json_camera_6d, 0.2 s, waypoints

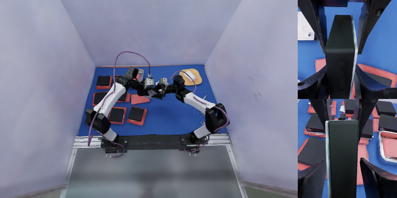R 28 -45 849, -99 7 11, -2 -92 39, 51. L -5 -49 837, 79 22 57, 4 92 -40, 32. Camera 955, 0 -47 -88
{"right": {"position": [0.028, -0.045, 0.849], "rotation": [-0.125, -0.388, -0.913, -0.023, -0.919, 0.393], "gripper": 0.051}, "left": {"position": [-0.005, -0.049, 0.837], "rotation": [0.607, -0.340, -0.719, 0.038, 0.915, -0.401], "gripper": 0.032}}

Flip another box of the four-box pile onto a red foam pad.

{"right": {"position": [0.046, -0.052, 0.832], "rotation": [-0.125, -0.387, -0.913, -0.024, -0.919, 0.393], "gripper": 0.069}, "left": {"position": [-0.019, -0.050, 0.837], "rotation": [0.601, -0.339, -0.724, 0.036, 0.916, -0.400], "gripper": 0.016}}
